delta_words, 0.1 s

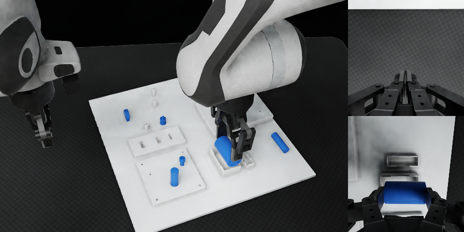R 111 627 533, 3 99 -10, 36 -10 -93, 54. L -237 590 516, 0 100 0, 36 0 -93, 1. Camera 700, 0 72 70, 100 0 0

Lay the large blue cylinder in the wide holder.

R left 2 away 5 tipaway 0 close 40 L right 0 close 1
